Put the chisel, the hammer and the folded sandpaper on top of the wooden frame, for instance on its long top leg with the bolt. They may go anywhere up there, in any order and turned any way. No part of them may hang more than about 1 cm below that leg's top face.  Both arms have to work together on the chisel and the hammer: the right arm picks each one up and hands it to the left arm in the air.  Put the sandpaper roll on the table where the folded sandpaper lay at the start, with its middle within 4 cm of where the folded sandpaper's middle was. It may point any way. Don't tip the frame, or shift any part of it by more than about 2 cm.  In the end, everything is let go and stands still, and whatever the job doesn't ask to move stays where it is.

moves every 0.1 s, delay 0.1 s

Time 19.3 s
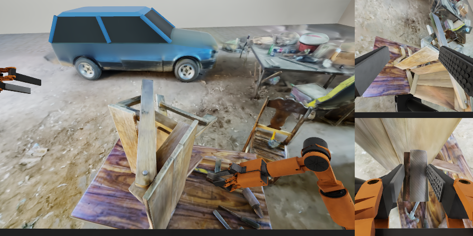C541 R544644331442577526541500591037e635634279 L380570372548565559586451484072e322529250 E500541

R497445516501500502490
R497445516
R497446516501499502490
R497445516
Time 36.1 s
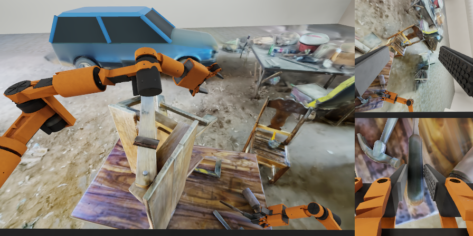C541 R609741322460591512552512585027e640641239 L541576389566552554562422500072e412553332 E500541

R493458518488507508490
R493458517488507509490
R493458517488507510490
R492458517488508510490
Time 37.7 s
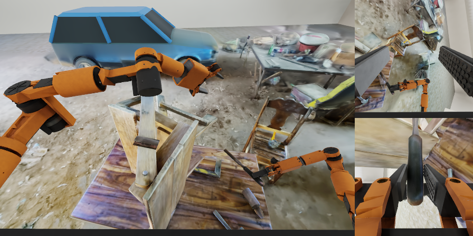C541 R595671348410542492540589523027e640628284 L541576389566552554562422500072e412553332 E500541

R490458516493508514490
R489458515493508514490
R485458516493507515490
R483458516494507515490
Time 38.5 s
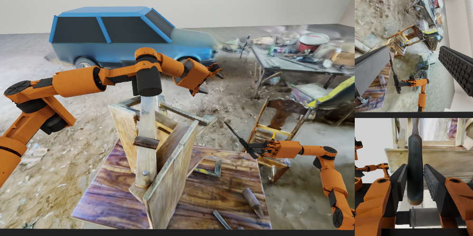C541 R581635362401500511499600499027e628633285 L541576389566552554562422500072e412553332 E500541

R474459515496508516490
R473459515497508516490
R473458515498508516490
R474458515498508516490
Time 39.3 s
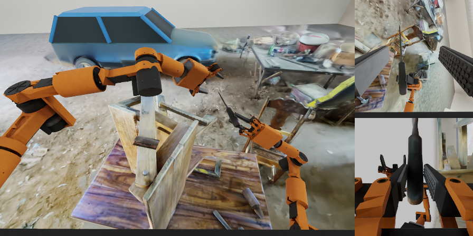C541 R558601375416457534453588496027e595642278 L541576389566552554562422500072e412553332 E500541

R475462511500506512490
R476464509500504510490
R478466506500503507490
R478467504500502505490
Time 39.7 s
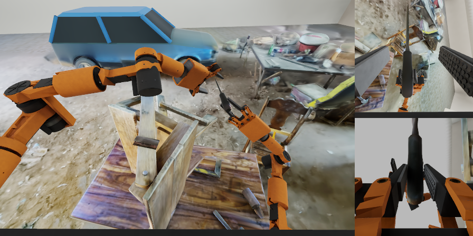C541 R549585380427446541440580499027e580641277 L541576389566552554562422500072e412553332 E500541

R479469502
R479471500
R489483500e498500500
R497495500e504502498
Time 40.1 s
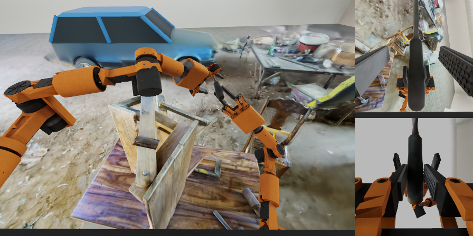C541 R541574380428444541438579499027e574640277 L541576389566552554562422500072e412553332 E500541

hold
hold
hold
hold
hold
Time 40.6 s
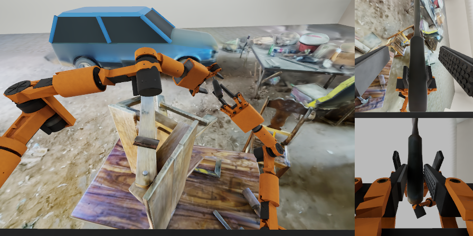C541 R541574380428444541438579499027e574640277 L541576389566552554562422500072e412553332 E500541

hold
hold
L501499502500500500472
L503497503500500500472
L502498502500500500460
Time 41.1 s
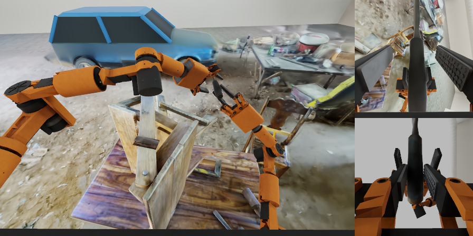C541 R541574380428444541438579499027e574640277 L541575390565552555562422500046e413553332 E500541

L500499501500500499460
L500500500500500500467
L500501500500500500476
L500500500500500500476
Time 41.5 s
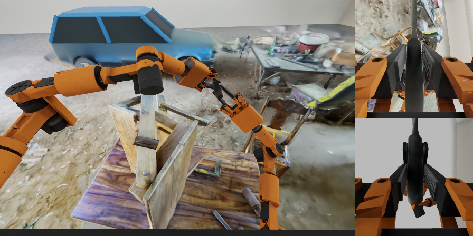C541 R541575380428444541439579499027e574640277 L542575390566552554562422499024e413553332 E500541

L499500501500500500476
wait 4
R500500500500500500526
R500500500500500500526
R500500500500500500524
R500500500500500500507
hold
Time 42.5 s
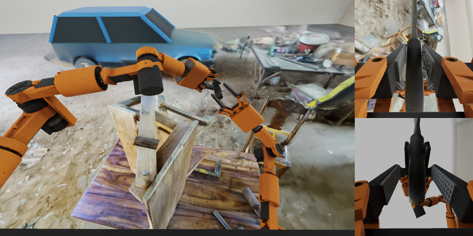C541 R541574380428444541438579499051e574640277 L542576389566552554562422500024e412552331 E500541

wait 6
L492492500
L484484500
L471473500
L462466500
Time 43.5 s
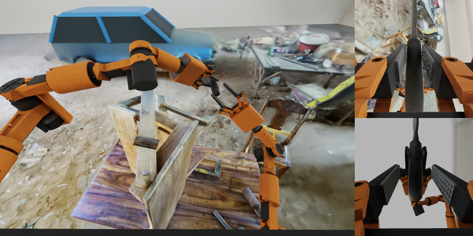C541 R541574380428444541438579499051e574640277 L535570389566552554562422500024e408550331 E500541

L475478502
L493494501
hold
hold
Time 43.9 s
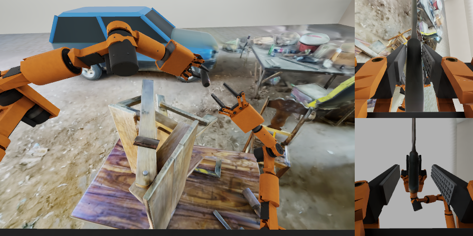C541 R541574380428444541438579499051e574640277 L528564390566552554562422500024e402546331 E500541

hold
hold
L497505505500499502490e501499500
L487518518501497508490e504497500
L473534533502496516490e506494500
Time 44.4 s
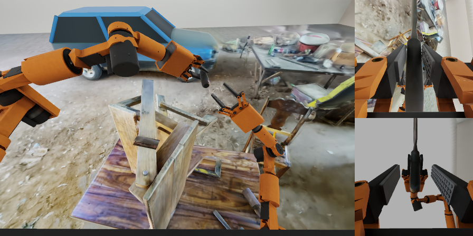C541 R541574380428444541438579499051e574640277 L525569395560557556569427500024e404545330 E500541

L458546545502495522490e509492500
L443550550501494526490e511491500
L431549550500493529490e513490499
L423543545498494530490e514489499
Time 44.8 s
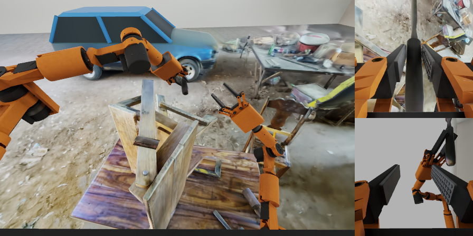C541 R541574380428444541438579499051e574640277 L502588413532572561590456505024e407543330 E500541

L421533538497495528490e513490499
L424523529496495525490e512491499
L433514521496496521490e510493499
L449507513497497515490e507494499
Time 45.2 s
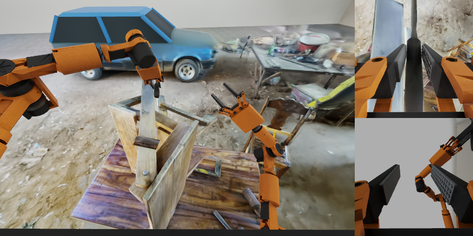C541 R541574380428444541438579499051e574640277 L470599426499582558599493512024e412539330 E500541

L470503507498498508490e504496499
L489500502499499503490e502499500
L498500500
hold
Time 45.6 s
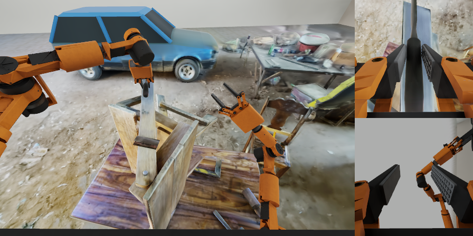C541 R541574380428444541438579499051e574640277 L463600428492582556599500514024e413538330 E500541

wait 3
L500501501
L501504501
L501505500
L501504500
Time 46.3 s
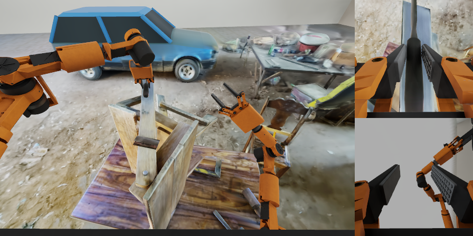C541 R541574380428444541438579499051e574640277 L463601428492582556599501514024e413539330 E500541

L501504501
L501505501
L501505501
L500505501
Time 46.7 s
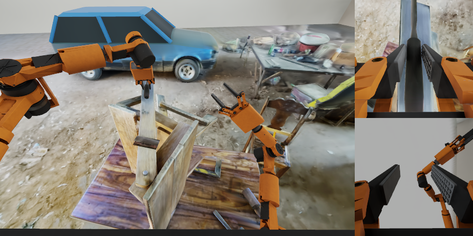C541 R541574380428444541438579499051e574640277 L464603428492582556599500514024e414540330 E500541

L501505500
L501504500
L500504500
L500500500
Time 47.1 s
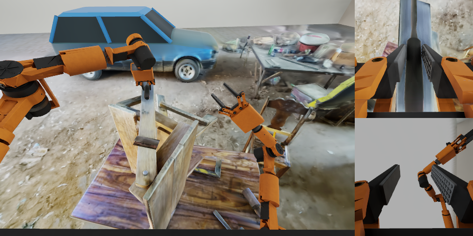C541 R541574380428444541438579499051e574640277 L464603429492582557599501514024e414540330 E500541

L500500500
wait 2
L500501500500500500528
L500500500500500500528
L500500500500500500526
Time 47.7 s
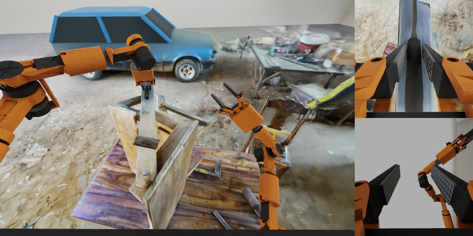C541 R541574380428444541438579499051e574640277 L464604429492582556599501514047e414540330 E500541

L500500500500500500508
hold
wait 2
L500482500
L500465500
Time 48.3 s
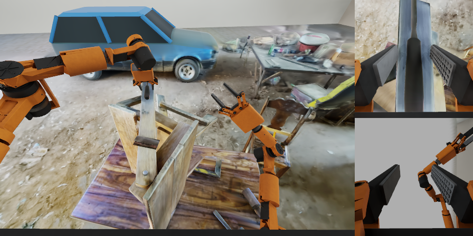C541 R541574380428444541438579499051e574640277 L463602429491582556599501514051e415539330 E500541

L500457501500500500522
L501458500500500500522
L501476499501500500516
L501493499
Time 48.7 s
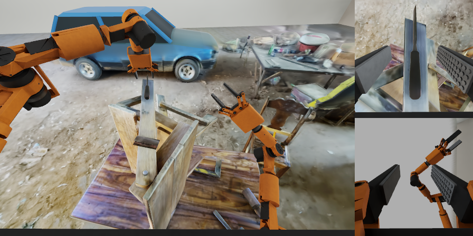C541 R541574380428444541438579499051e574640277 L464586429492582557599501513071e417532328 E500541

L500500500
hold
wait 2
R499511496501499495500e510503499
R498542485504496483500e536509498
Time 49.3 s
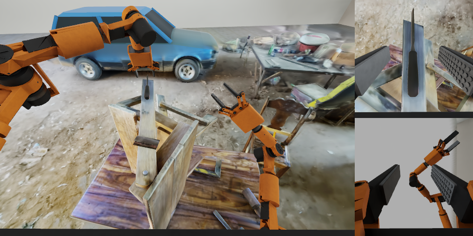C541 R541578378424448539444583501051e583642276 L464586428492582557599501513071e417532328 E500541

R504578472505491470500e565512495
R518599463503488464500e580510491
R530594461501488468500e575504488
R526564471499492479500e551500489
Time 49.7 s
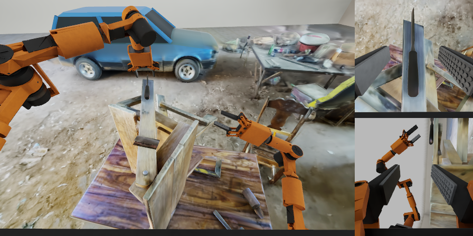C541 R547611366405483525482598500051e601644275 L464586428492582557599501513071e417532328 E500541

R513526488499497492500e521500494
R503505497
R500500500
hold
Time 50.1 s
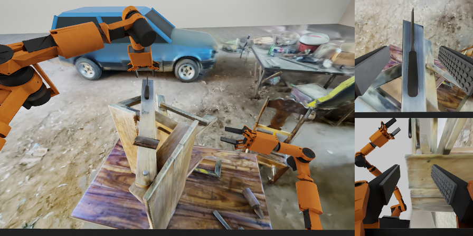C541 R551618363403490523489599498051e610644273 L464586428492582557599501513071e417532328 E500541

hold
L503501500500500499500e501501500
L513501500502500496500e500502501
L525502500504500493500e498504501
L537503498505501491500e498506502
L548503494506501487500e497508502
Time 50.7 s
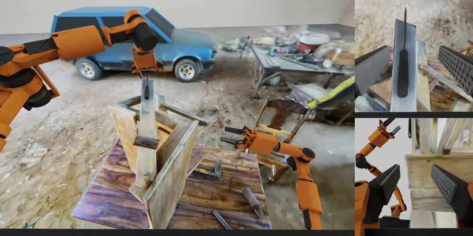C541 R551618363403490523489599498051e610644273 L473587428499579561599491514071e416534329 E500541

L558501489506502484500e495510503
L564499483505504482500e495511503
L569496475504505479500e494511503
L570492467502506477500e493511502
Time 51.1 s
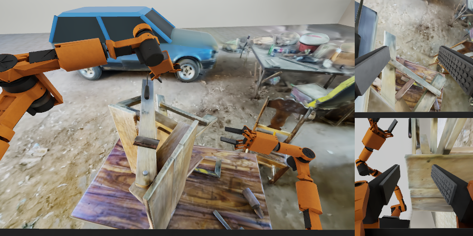C541 R551618363403490523489599498051e611644273 L501587421523571566592463508071e415538330 E500541

L569488460500506477500e494511502
L564485456499507478500e495511502
L558484453498508479500e495511502
L548484454497507481500e495510501
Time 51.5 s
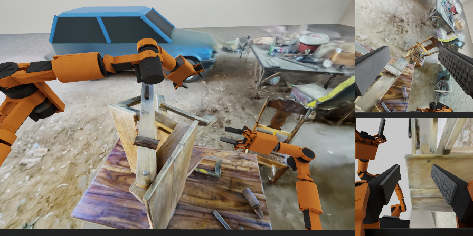C541 R551618363403490523489599498051e611644273 L529581403552560561575434501071e412542330 E500541

L538484459496506485500e497507501
L527487468497505489500e498505501
L515492480498503494500e498503500
L505498492e499502500
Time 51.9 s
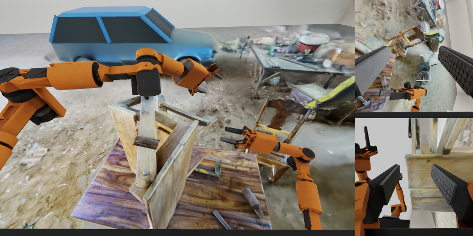C541 R551618363403490523489599498051e611644273 L541576389566552555562422500071e411545331 E500541

hold
hold
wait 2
R498509501500501497500e501501497
R494533502500503491500e504503490
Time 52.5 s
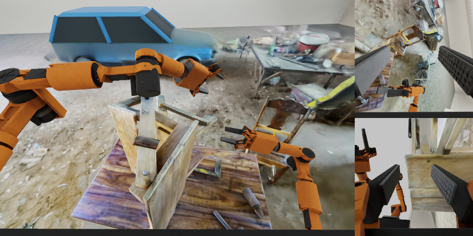C541 R549621363403493523493600499051e612645270 L541576388566552554562422500071e411545331 E500541

R491565503501505483500e508506480
R492596499502506474500e511508471
R498621489504505466500e514508463
R508637476507501461500e516507457
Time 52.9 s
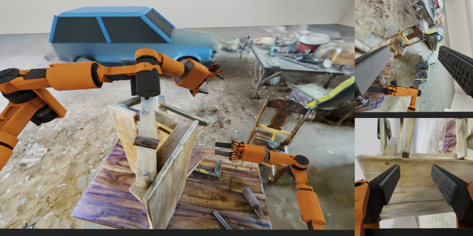C541 R547657362408525531528596503051e615647261 L541576388566552554562422500071e411545331 E500541

R521644461510496457500e518505453
R533640447513490455500e519502450
R542628437514484455500e520499450
R546609432514478458500e520496452
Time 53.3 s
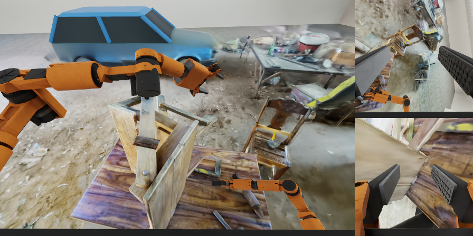C541 R560716342437572530578556527051e622648242 L541576388566552554562422500071e411545331 E500541

R545587432514474463500e518493456
R539566438513474469500e516492460
R531548447510477476500e514491468
R521531461507481483500e510493477
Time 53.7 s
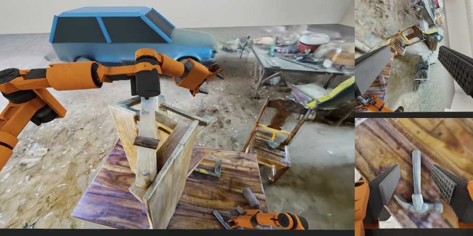C541 R577747315467590528574506567051e629646225 L541576388566552554562422500071e411545331 E500541

R512516477504488490500e506495487
R504505491502496496500e503498494
hold
hold
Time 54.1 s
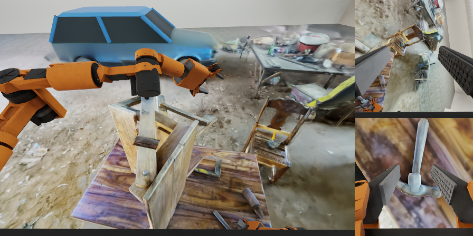C541 R579750311471591528569500572051e631644221 L541576388566552554562422500071e411545331 E500541

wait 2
R500506500e499501501
R500516499e496502503
R500518497499501500500e495503503
R499508499e497501501
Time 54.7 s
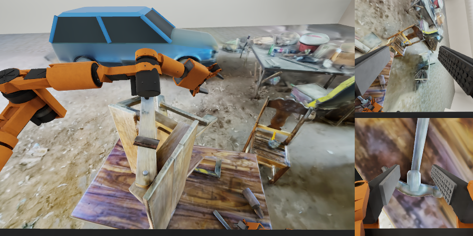C541 R580755310472592528570500572051e630645222 L541576388566552554562422500071e411545331 E500541

hold
hold
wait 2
R498511502501500500495
R497522503501500500495
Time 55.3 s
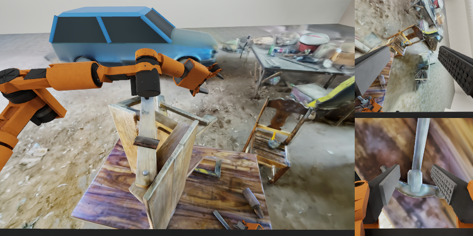C541 R580759310472592529570499572048e629646223 L541576388566552554562422500071e411545331 E500541

R497517502
R498507501
R500502500500500500460
R500501500499500500460
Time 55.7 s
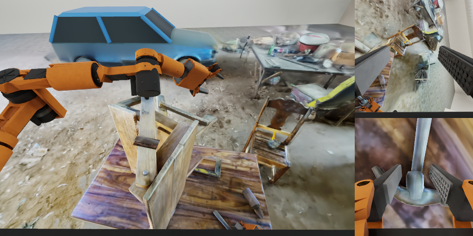C541 R579762311471591529570499572034e627646224 L541576388566552554562422500071e411545331 E500541

R500500500500500500466
R500500500500500500472
R500500500500500500472
R501500500500500500472
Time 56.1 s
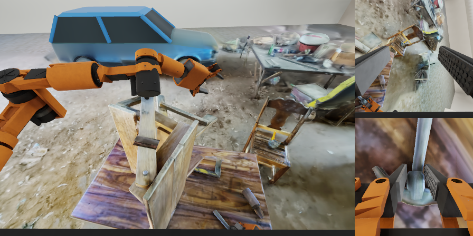C541 R579762311471591529570500571029e628646224 L541576388566552554562422500071e411545331 E500541

R500490500
R500480500
R500468500
R501458500
R501474500
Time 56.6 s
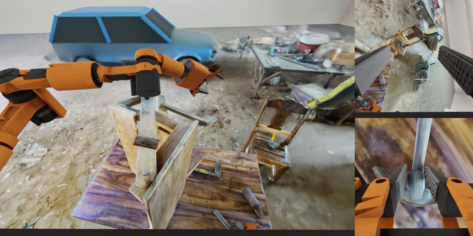C541 R578750310471592527570500572029e630645221 L541576388566552554562422500071e411545331 E500541

R501494500
hold
hold
hold
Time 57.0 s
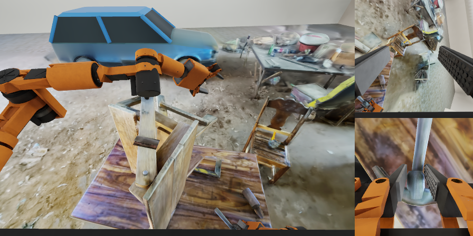C541 R579748309471592527570500572029e632644221 L541576388566552554562422500071e411545331 E500541

R500491504497502503490
R500482508495503505490
R501470514492505508490
R501463517489507510490
R501459520489507511490
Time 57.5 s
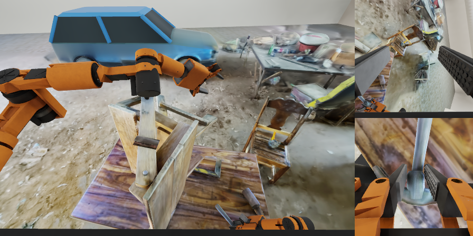C541 R578737314463591518574517565029e634644227 L541576388566552554562422500071e411545331 E500541

R500458520489507512490
R500459519489507512490
R501459520490507513490
R501458520491507513490
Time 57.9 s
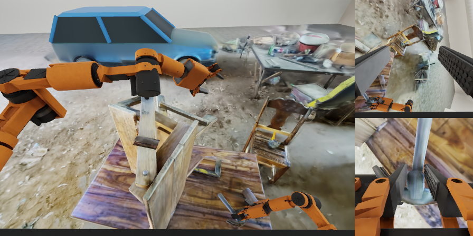C541 R578720321448585508575540553029e637643239 L541576388566552554562422500071e411545331 E500541

R500458519491507513490
R500459519491506514490
R500459519491506514490
R500458519492507514490
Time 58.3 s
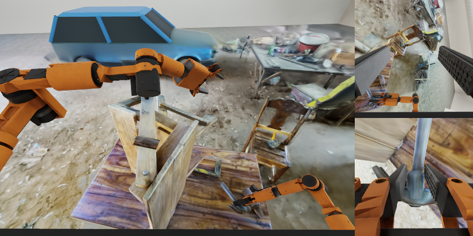C541 R578703329433574504570561538029e638642249 L541576388566552554562422500071e411545331 E500541

R500457519492506514490
R500458519492506515490
R500458520493506515490
R500458519494506515490
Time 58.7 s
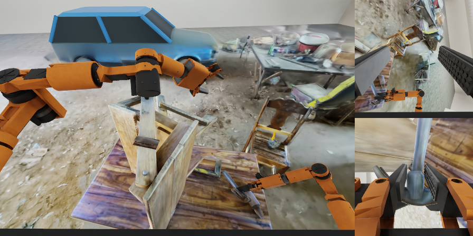C541 R579686337419559503558578523029e638640258 L541576388566552554562422500071e411545331 E500541

R500457519494506515490
R500458518494506516490
R499458518495506516490
R498457519496507516490
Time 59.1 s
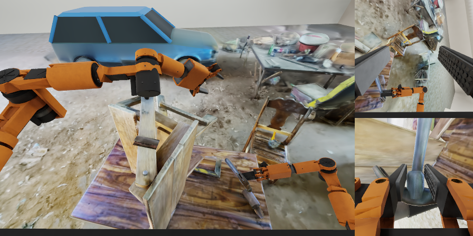C541 R579668345408540507540591510029e637639265 L541576388566552554562422500071e411545331 E500541

R497457519496506516490
R494457518497506516490
R491457518497506517490
R488457518498506517490
